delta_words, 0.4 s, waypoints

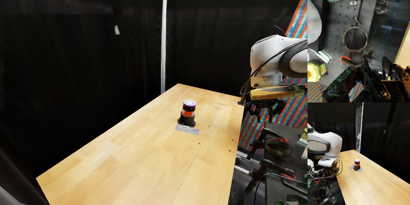R 502 351 455, 28 94 -17, -86 33 39, 35. Camera 470, 0 49 87, 100 0 0

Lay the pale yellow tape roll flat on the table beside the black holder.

R right 16 down 66 near 20 tipaway 1 cw 15 tipright 2 close 1
